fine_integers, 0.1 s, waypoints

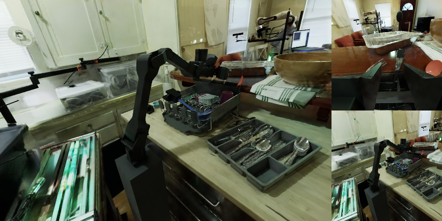R 599 39 241, 98 3 -20, 2 -100 -7, 37. Camera -168 -459 442, 53 73 -43, 77 -63 -11
59917,3919,24110,-23848,502,-19448,3655

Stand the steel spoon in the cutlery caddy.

51509,3953,28460,-26064,-23,-17275,3606
